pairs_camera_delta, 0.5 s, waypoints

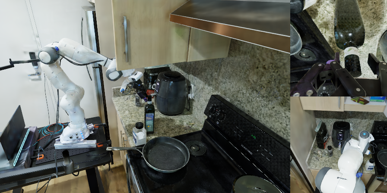R 9 12 1305, 50 77 40, 3 -48 88, 56. Camera 920, 0 -88 -47

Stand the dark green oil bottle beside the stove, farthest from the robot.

position x=+14 y=+15 z=+9 grip=-40
